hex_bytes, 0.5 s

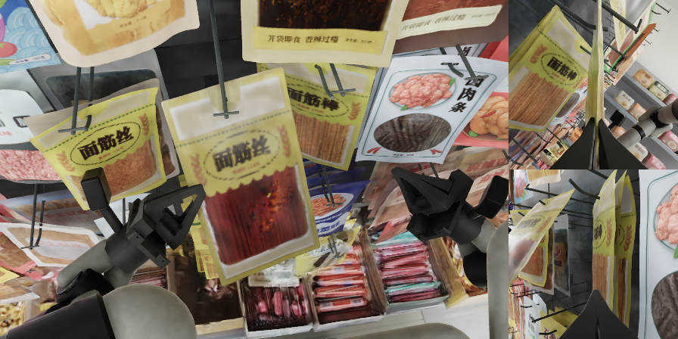R 212 566 307, -79 -35 50, 53 0 84, 0. L -73 515 253, 77 -35 53, 20 -66 -73, 2. Camera 1689, 0 87 48, 100 0 0

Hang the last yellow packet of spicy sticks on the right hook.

800800800800800800FFF81271A81C7E686BA92FFF
